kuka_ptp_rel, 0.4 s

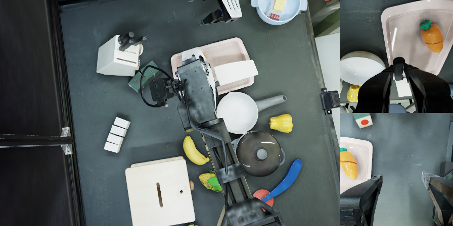R joints 29 -19 56 -37 73 125, 32 -278 106, 61 8 -79, 20 -98 6, 60. L joints 10 44 -38 -14 82 -84, 36 -82 87, -24 -5 -97, 9 -100 3, 14. Camera 152 42 776, -2 -10 -99, -99 15 0

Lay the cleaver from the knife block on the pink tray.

L: PTP_REL {A1 0.27, A2 0.80, A3 -0.59, A4 -0.57, A5 0.48, A6 -0.02}
L: GRIP(0.0)
